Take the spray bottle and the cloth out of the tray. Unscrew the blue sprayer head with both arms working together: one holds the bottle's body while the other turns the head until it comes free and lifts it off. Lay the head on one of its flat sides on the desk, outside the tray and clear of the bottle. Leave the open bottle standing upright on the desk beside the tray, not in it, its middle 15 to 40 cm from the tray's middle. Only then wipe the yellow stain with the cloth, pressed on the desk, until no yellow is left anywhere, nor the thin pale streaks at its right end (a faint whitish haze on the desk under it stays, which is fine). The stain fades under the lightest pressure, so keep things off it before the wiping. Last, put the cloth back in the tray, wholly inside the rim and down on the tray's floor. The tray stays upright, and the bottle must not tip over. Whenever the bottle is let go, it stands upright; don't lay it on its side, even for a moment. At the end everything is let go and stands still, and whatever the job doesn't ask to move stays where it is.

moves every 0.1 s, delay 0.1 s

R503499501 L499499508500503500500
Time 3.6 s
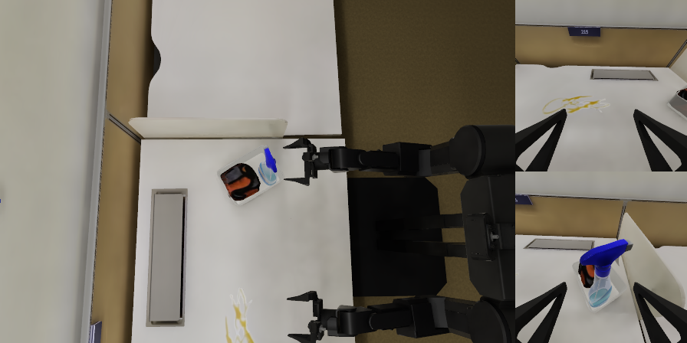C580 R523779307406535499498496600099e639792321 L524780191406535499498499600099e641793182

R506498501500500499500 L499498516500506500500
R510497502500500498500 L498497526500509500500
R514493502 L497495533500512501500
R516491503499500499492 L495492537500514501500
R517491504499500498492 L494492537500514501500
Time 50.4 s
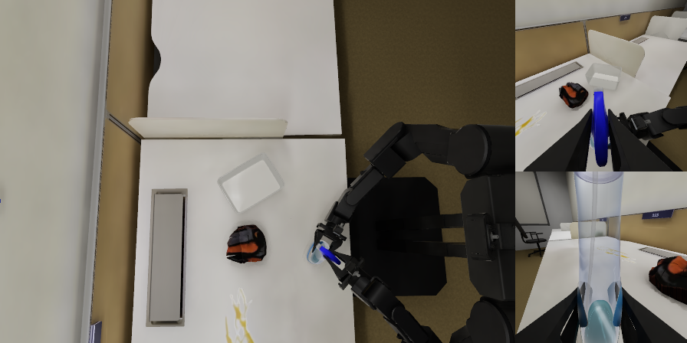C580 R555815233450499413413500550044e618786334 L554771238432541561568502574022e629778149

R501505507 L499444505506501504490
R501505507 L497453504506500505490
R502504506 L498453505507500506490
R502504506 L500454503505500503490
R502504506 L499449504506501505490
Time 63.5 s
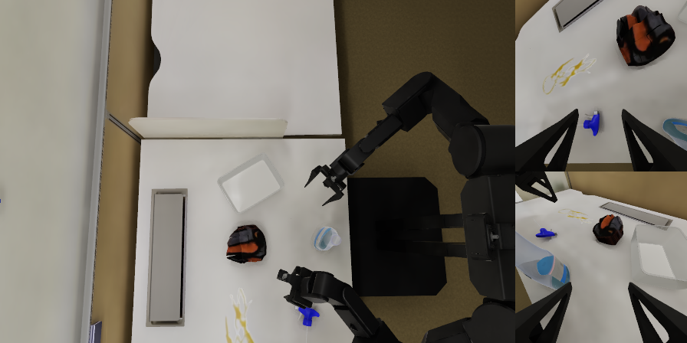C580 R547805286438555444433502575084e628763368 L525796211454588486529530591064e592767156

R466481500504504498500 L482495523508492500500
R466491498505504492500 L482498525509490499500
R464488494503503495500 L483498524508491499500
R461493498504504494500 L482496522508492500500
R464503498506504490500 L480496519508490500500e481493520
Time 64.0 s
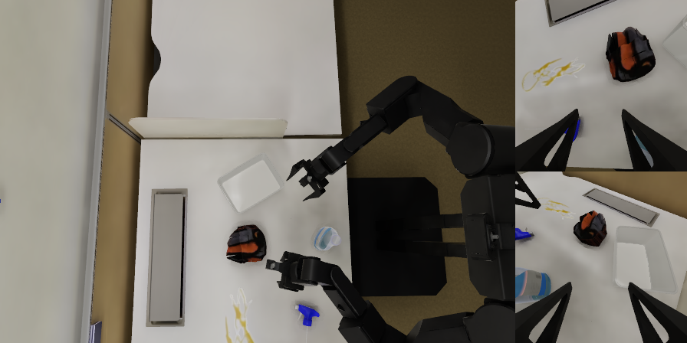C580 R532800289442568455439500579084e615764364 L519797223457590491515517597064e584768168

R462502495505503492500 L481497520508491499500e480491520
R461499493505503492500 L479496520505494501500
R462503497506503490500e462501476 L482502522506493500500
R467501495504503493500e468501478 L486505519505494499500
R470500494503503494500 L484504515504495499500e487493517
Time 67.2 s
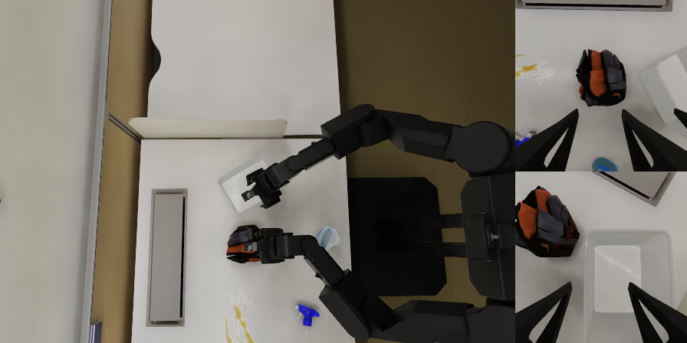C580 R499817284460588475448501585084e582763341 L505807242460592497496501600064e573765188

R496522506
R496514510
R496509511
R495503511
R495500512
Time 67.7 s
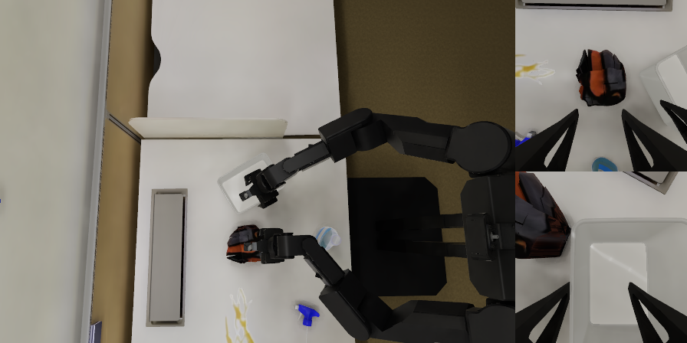C580 R497823287461589476448500585084e581763339 L505807242460592497496501600064e573765188

R495500515
R495499517
R496499518
R496499519
R497498519
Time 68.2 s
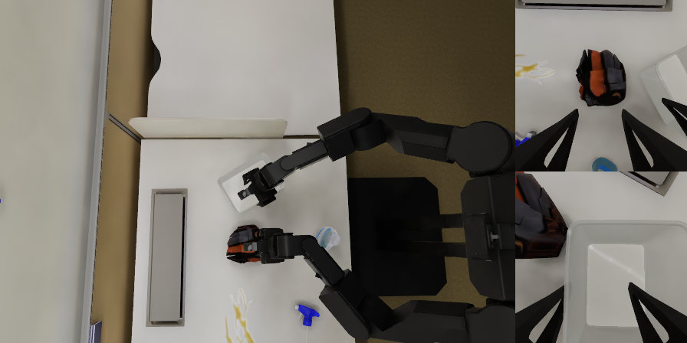C580 R496823288461589475447501585084e580762339 L505807242460592497496501600064e573765188

R497497517
R498491514
R499485512
R500474511500502502500
R500466508500503504500
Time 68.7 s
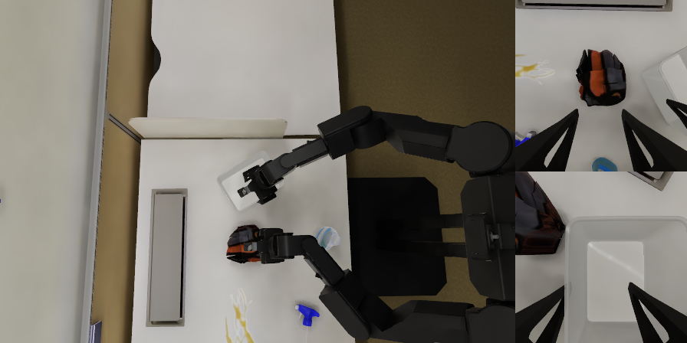C580 R497821290463590477448501585084e582762341 L505807242460592497496501600064e573765188

R505458511499506505496
R511455514499508505500
R517453517498510505491e526508520
R520453518498511505494e526508518
R519451516497511507491
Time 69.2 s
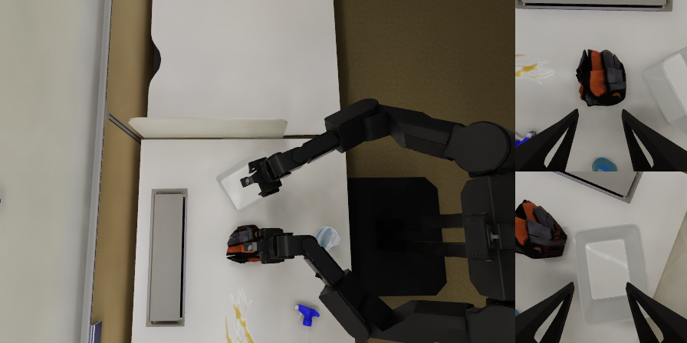C580 R501801295456588482464501593074e587762347 L505807242460592497496501600064e573765188

R518450518499510507494
R514459517500508506494
R511468513500506505500
R509484509500503503500
R505493507e505496509
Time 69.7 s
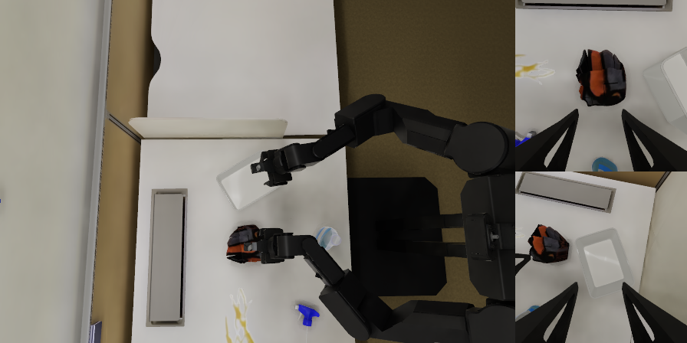C580 R506784299448584487476500597065e591763351 L505807242460592497496501600064e573765188

R504499509e504495509
R504499509
R503498506
R503498504
R503499504
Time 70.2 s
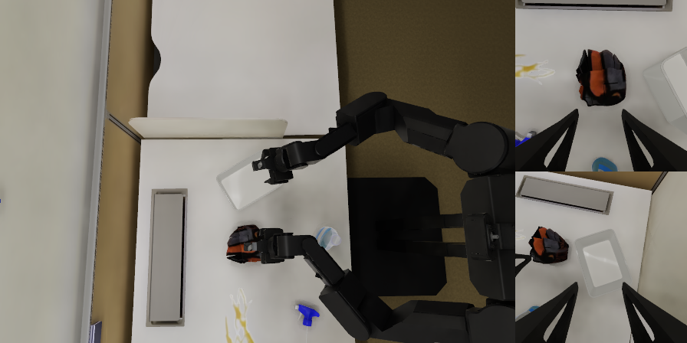C580 R506783301447584488477500597065e592762353 L505807242460592497496501600064e573765188

R502500503
R502501501
R501502501
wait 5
L496503500
L492507499
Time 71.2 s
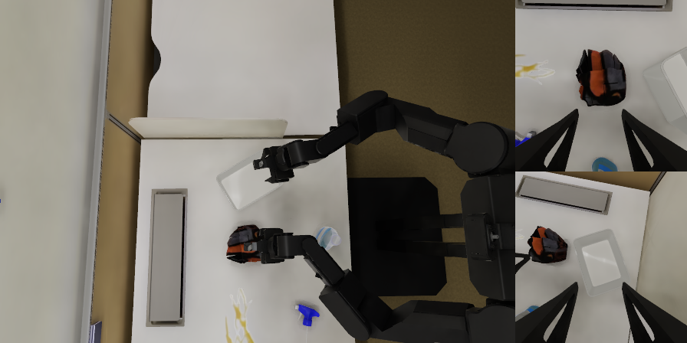C580 R507783302447584488477499597065e593762354 L504807242459591498498501600064e573765189

L487513498500498500500
L484516496
L485520496
L485522495500498498500
L491516495500498498500
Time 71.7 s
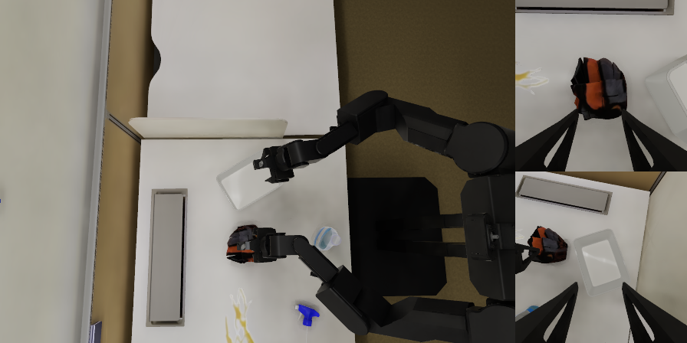C580 R507783302447584488477499597065e593762354 L497815242459591498497500600064e572764193

L494515495499497498500
L494515497
L497513499
L499512497
L499511497
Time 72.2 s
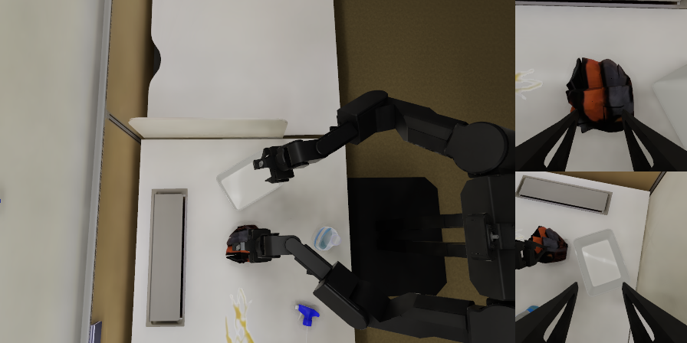C580 R507783302447584488477499597065e593762354 L495820242458591498496501600064e572764196

L500512497
L502514497
L503515497
L504513497500499497460
L505511496499499497460
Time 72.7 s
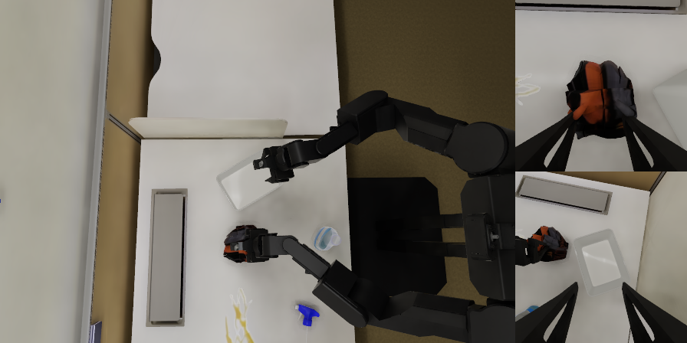C580 R507783302447584488477499597065e593762354 L492820242457590498496500600051e571764197

L506511496499499497460
L506511496499499498469
L506510497499499498471
L506510497499499498471e500500498
L505509497499499498471e500500498
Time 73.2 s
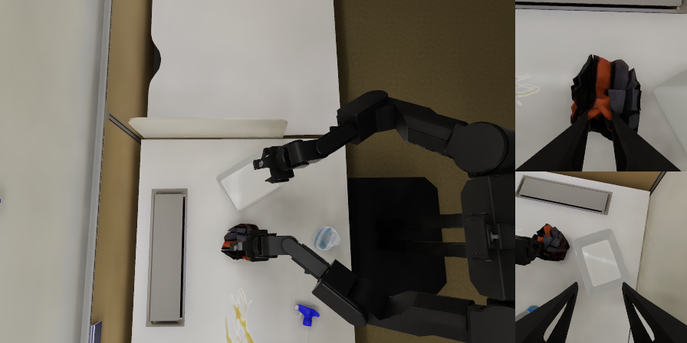C580 R507783302447584488477499597065e593762354 L493821242457590498495499600030e571763197

L504507495
L504507494
L503507494
L503507496
L503504495
L503501495
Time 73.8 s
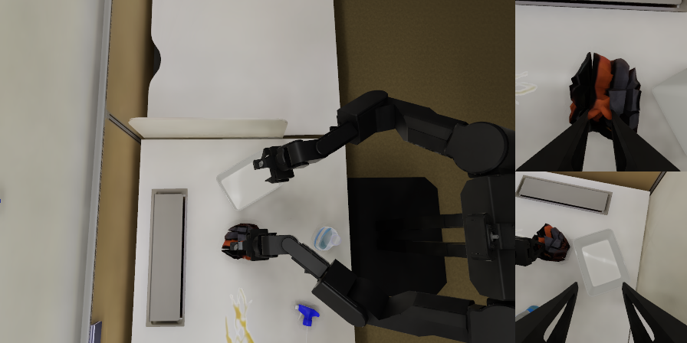C580 R507783302447584488477499597065e593762354 L494822243459591498495500600029e571763197

L503500497
hold
hold
L499498499
L499498499
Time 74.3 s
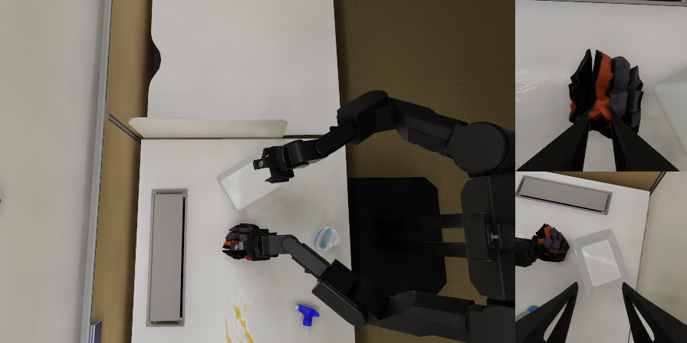C580 R507783302447584488477499597065e593762354 L494822242460591498495501600029e571763197

L499498499
L499498499
L499499499
hold
hold
hold
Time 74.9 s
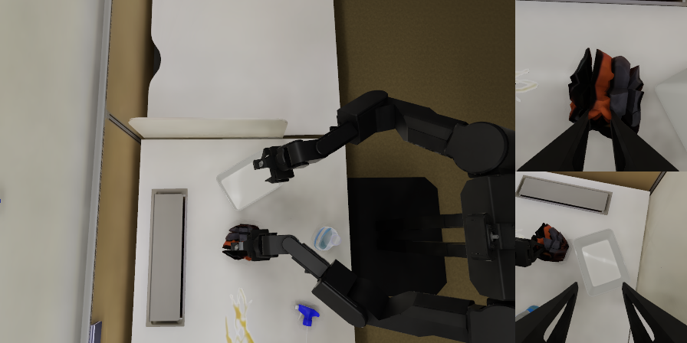C580 R507783302447584488477499597065e593762354 L494822242460591497495501600028e571763196

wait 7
L499500494
L499500488501501501490
L498500477500500503490
L498501471
L498501467500500503490
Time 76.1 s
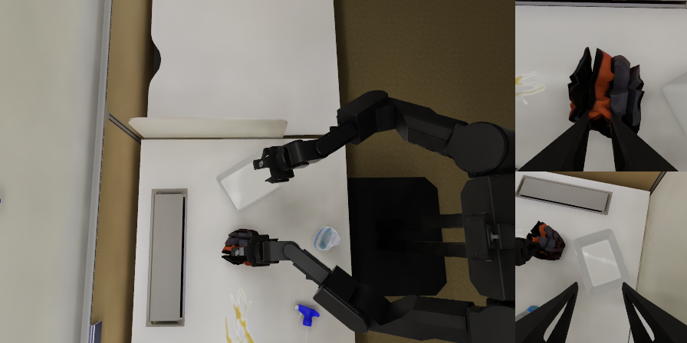C580 R507783302447584488477499597065e593762354 L494822233456590497497502600025e573764189

L496501464501500504490
L499502474501500502478
L498501475501499501488
L497500473501500502489
L500500500500500500489
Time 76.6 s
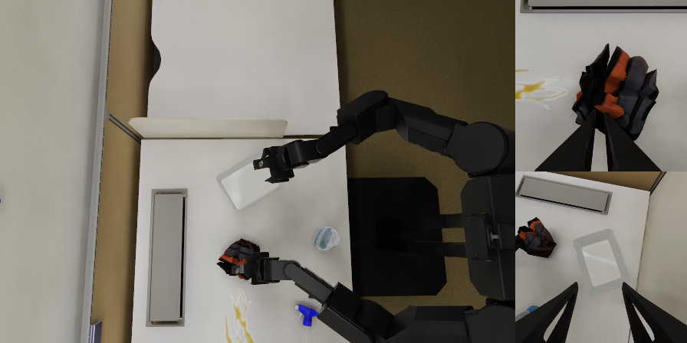C580 R507783302447584488477499597065e593762354 L493823221452588499499501600012e576765181

L500500500500500500490
L499499509
L499499504
L500499506
L500499506
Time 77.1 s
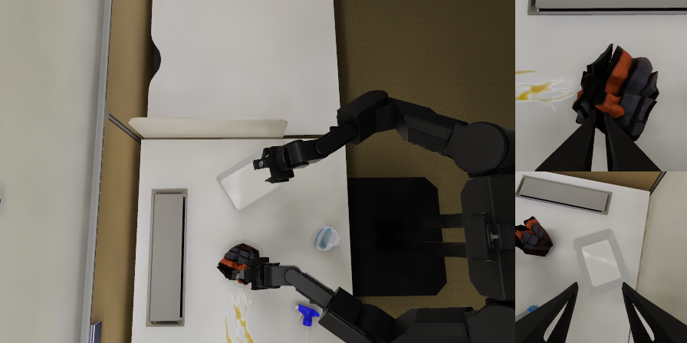C580 R507783302447584488477499597065e593762354 L493823219452588498498502600012e577766178

L499499504
L499499503
L499499502
L499499503
L500498503500500500519
L500497502500500500519
L499497502501500500516
L499497502
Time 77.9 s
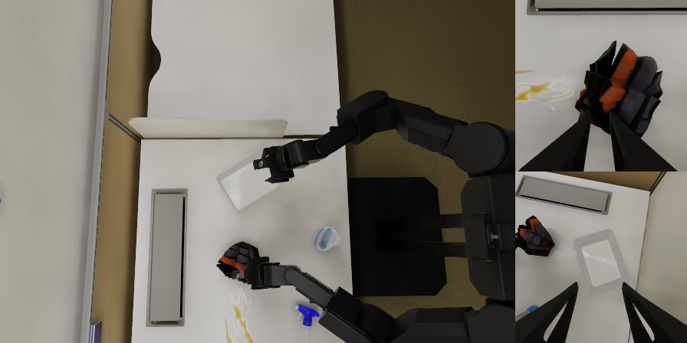C580 R507783302447584488477499597065e593762354 L493823220452588498498502600029e577766179

L499493501500500501505
L499489501500500501505
L499482502500502501510
L497476501500503501508
L497473500500506501513
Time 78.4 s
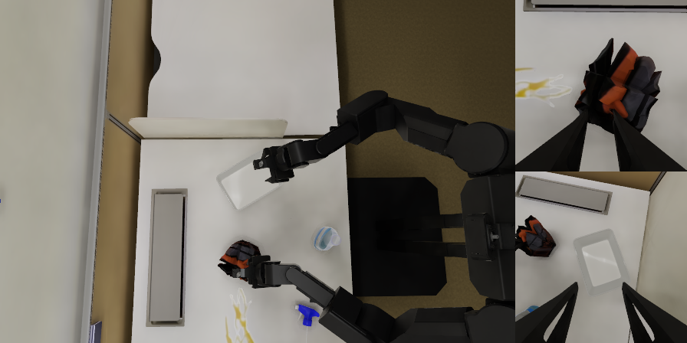C580 R507783302447584488477499597065e593762354 L495820223455589500500500600039e576765177

L496470494499509501510
L495468493499512501513
L497470496499514501509
L499474497499514500511
L500478497500513500507
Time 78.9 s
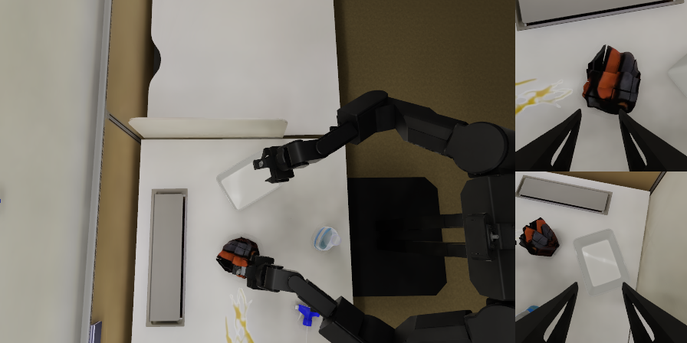C580 R507783302447584488477499597065e593762354 L497811223460591510522499598058e575761171

L497480495499510501507
L497483495499507500500
L496487496499504501500
L495490495
L497493494
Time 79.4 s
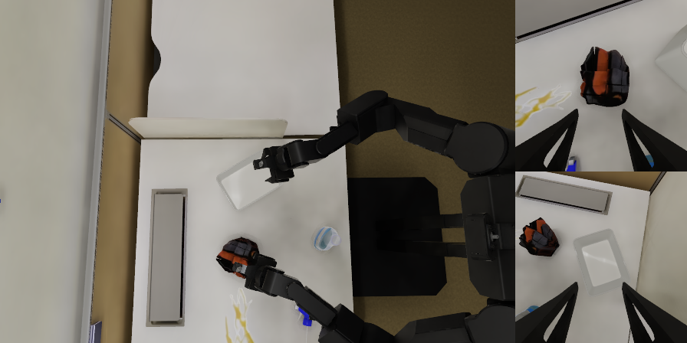C580 R507783302447584488477499597065e593762354 L497808224463592514532499595064e574757167

L497493494
L497493494
L496494495
L497495498
L499498500
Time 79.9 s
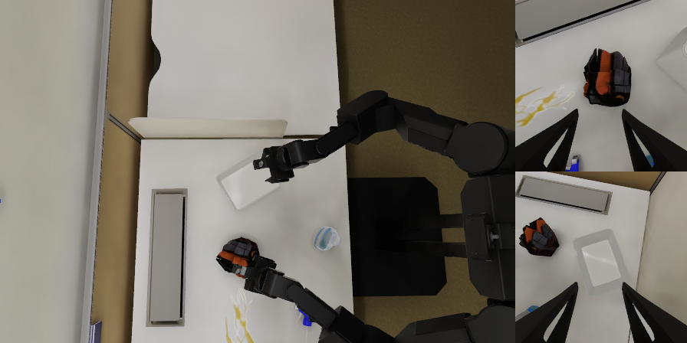C580 R507783302447584488477499597065e593762354 L496806223461591513533500595064e574757166

hold
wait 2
L497503501501500501500
L494507503
L490514506501501501500
L486519508501501502500
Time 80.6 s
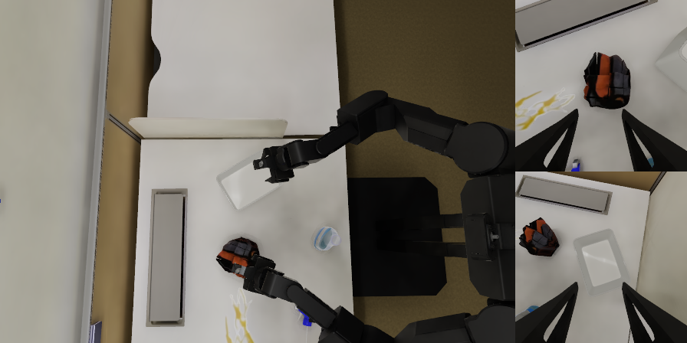C580 R507783302447584488477499597065e593762354 L493808222458589515534501594064e573757168

L486523514501501502500
L487524516501502501500
L490525511501501500500
L492523506
L497516504
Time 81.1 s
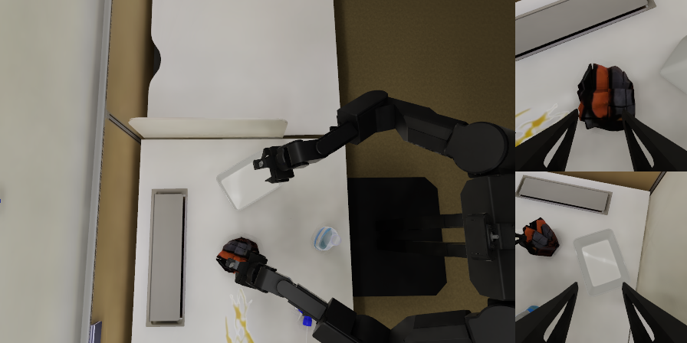C580 R507783302447584488477499597065e593762354 L487816226454587518537501593064e571757174

L499514505
L499512507501501500500
L500513506
L501513505
L502514504
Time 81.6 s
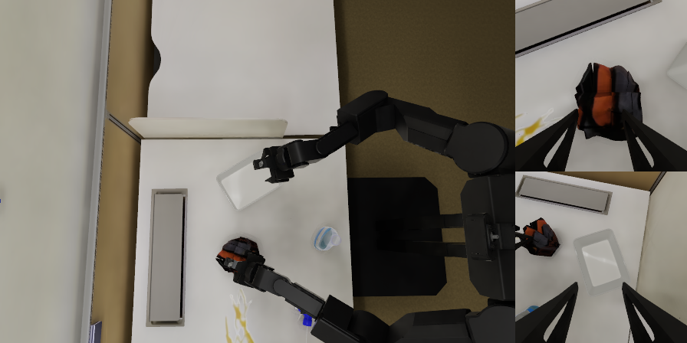C580 R507783302447584488477499597065e593762354 L485820227453587518538500593064e570757176

L503516504
L505516503
L506517503499499497500
L505517502
L506516502499500497460
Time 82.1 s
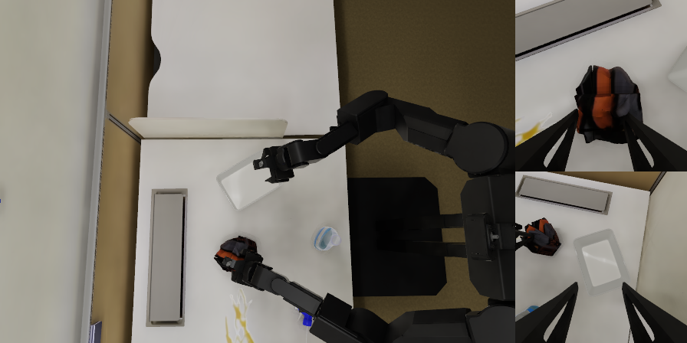C580 R507783302447584488477499597065e593762354 L483820228452586519537501593064e569757178

L507516501499500496460
L508515500499499497460
L508516498498498497469
L509515501499499497471
L509515502500500496471
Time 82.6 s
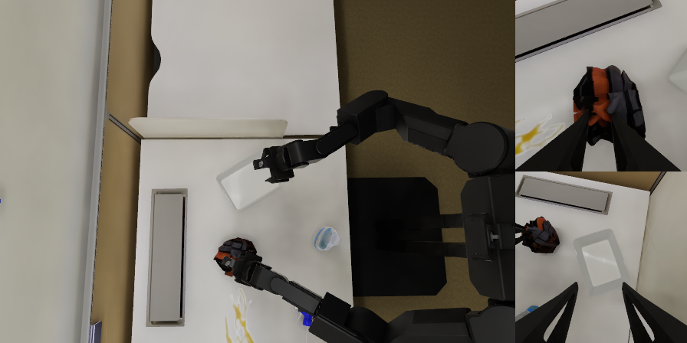C580 R507783302447584488477499597065e593762354 L483821228452586519537501593030e569756179

L509515502499500497471
L508514501499499497490
L509514501499500497490
L509514501499500497490
L509514501500500497490
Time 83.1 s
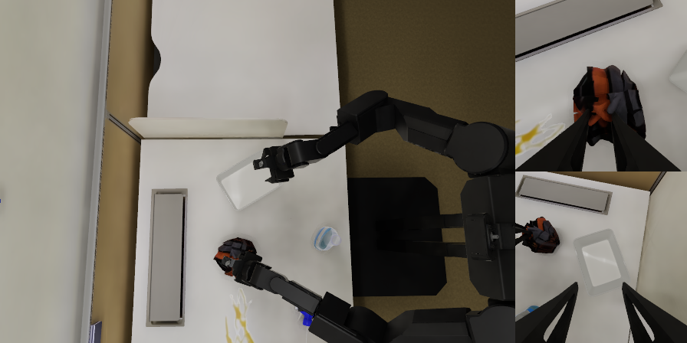C580 R507783302447584488477499597065e593762354 L483821228452586519537501593030e569756179

L509514501499500497490
L509514500499500497490
L509514500499500497490
L509514500499500497490
L509514500499499497490
L509514500499499497490
L509513501499500497490
L509514501499500497490
L509514501499500497490
L509514501499500497490
L509514500499500497490
L509514500500500497490
L509514500499500497490
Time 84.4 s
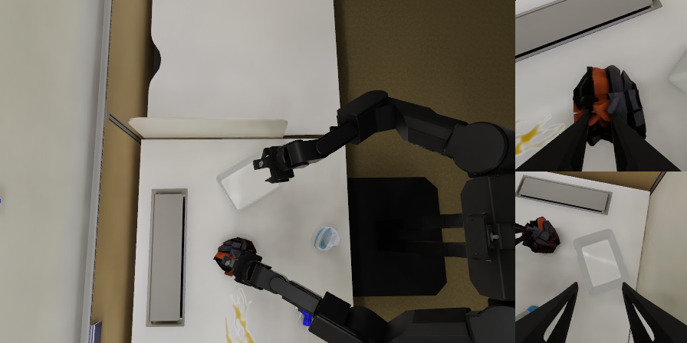C580 R507783302447584488477499597065e593762354 L483821228452586519538501593030e569756179

L509514500499499497490
L509514500499499496490
L508512500499500496490
L507511500499500497490
L506509498499499497490
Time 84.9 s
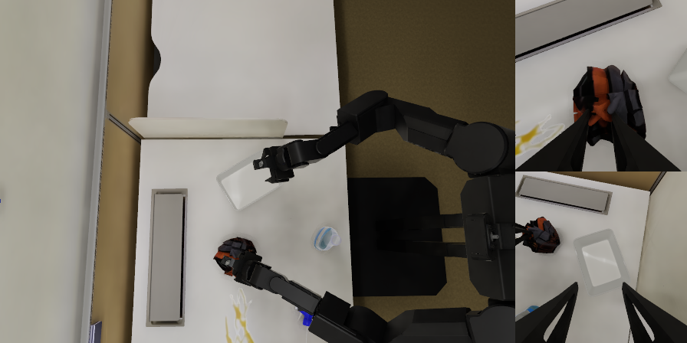C580 R507783302447584488477499597065e593762354 L483821228452586519538501593030e568756179

L505507496499498497490
L504505492499497497490
L503504488500496498490
L503503480500493498490
L504503473500491499490
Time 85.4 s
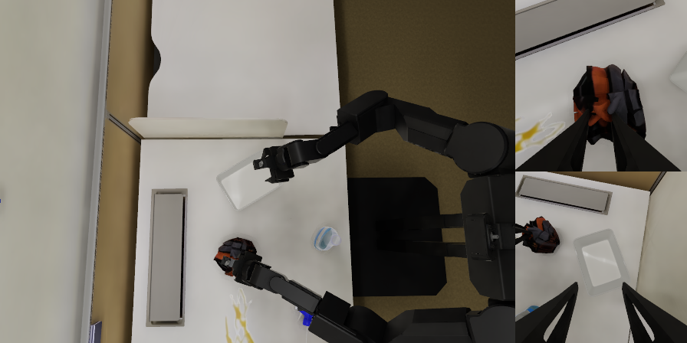C580 R507783302447584488477499597065e593762354 L483821226453587516533501594030e569757177

L505505464500489499490
L505505459500488499490
L506505457501487499490
L507505456501486499490
L507505455500486499490
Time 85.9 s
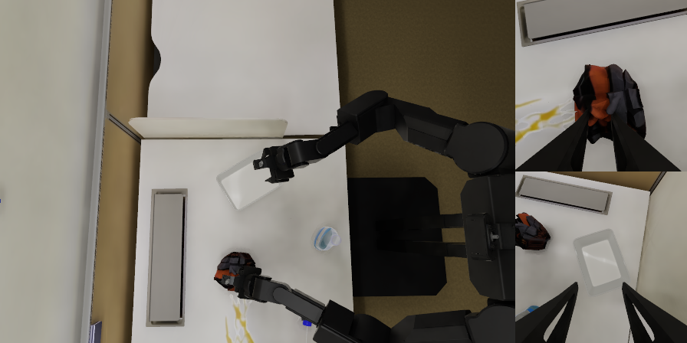C580 R507783302447584488477499597065e593762354 L484821211451587507515501599030e573758171

L506505455500486499490
L506505455501487499490
L506505454501488499490
L506505453500490499490
L506505453500491499490
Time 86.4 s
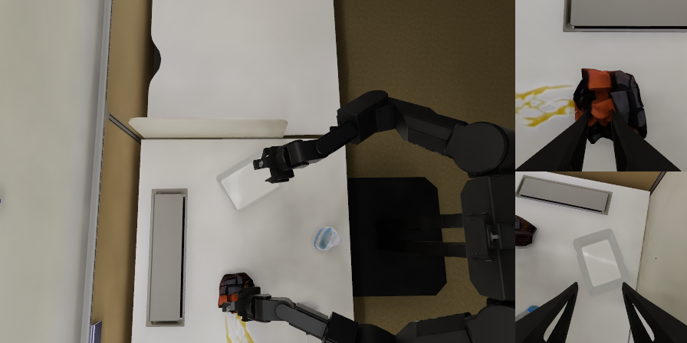C580 R507783302447584488477499597065e593762354 L485821193450587498497500600030e577759164

L506505453500492499490e513503484
L506505452500492498490e513503485
L507506451499491498490
L508506449499491499490
L510506448499491499490
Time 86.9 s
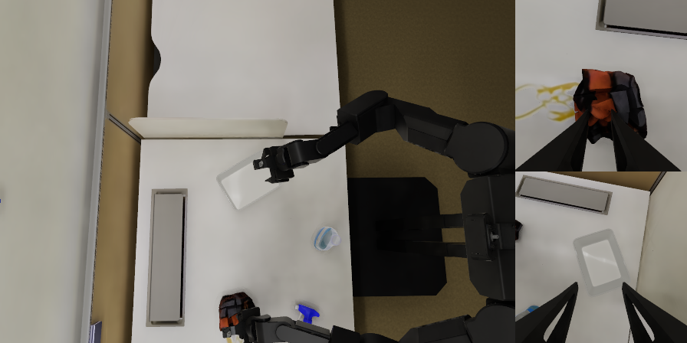C580 R507783302447584488477499597065e593762354 L486821175451587494487500599030e581759158

L511506449499491499490
L511506451500492499490
L512505453500492498490
L513506450499491498490
L513506450500491499490
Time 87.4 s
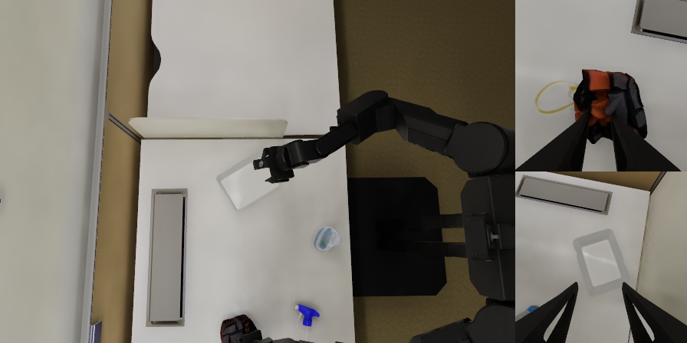C580 R507783302447584488477499597065e593762354 L488821156452587489477500597030e585757151

L513506451500491499490
L513506450499491498490
L511506451500492498490
L511506448500491498490
L511505445499490498490
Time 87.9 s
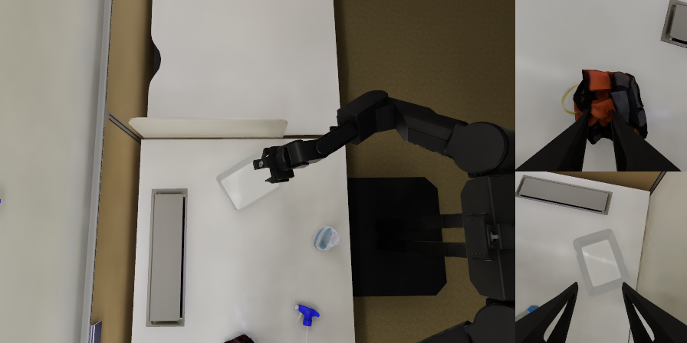C580 R507783302447584488477499597065e593762354 L490821137452586485468499595030e586753146

L511506446499490497490
L507506457499492498490
L503506467499493499490
L498506484499496501490
L494505497499497502490
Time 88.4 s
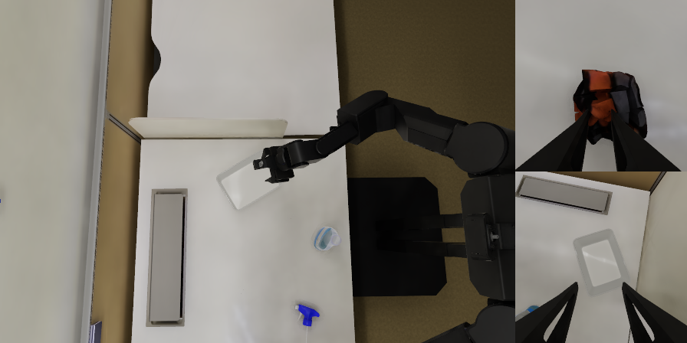C580 R507783302447584488477499597065e593762354 L490821122452585479461500592030e583750146

L487504520499501502490
L481503534499503503490
L479503544500506503490
L481504548501507501490
L485503547501506499490
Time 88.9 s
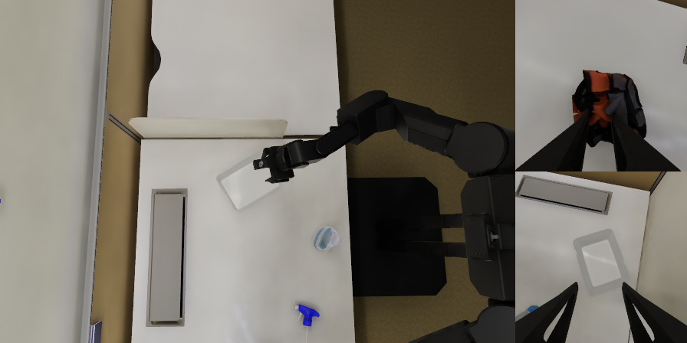C580 R507783302447584488477499597065e593762354 L483821132447582479465501593030e579750151

L487503547501506499490e491509521
L487503550502508499490e492509521
L487504554505507499490
L490503551503507497490
L492503550502507497490
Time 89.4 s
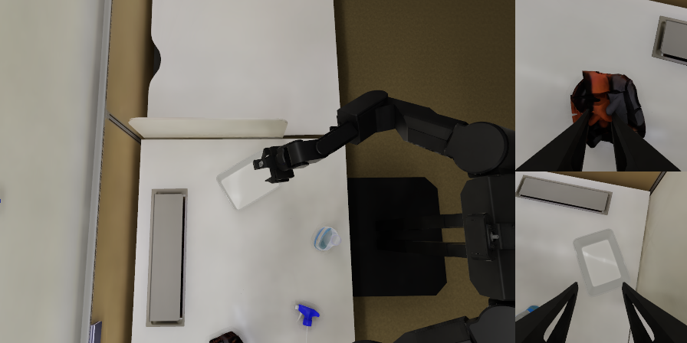C580 R507783302447584488477499597065e593762354 L477821152448584485474501597030e574752159

L494503549501507497490
L495503550502507497490
L497503552502508498490
L500503552501508498490
L503503551501508498490
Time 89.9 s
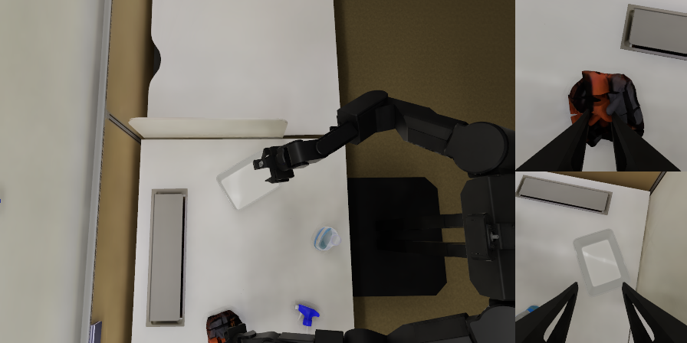C580 R507783302447584488477499597065e593762354 L475821170451587491483501599030e572753166

L505505550501508498490
L507504549501508499490
L509504549501507500490
L510504549501507500490
L511504550502507500490
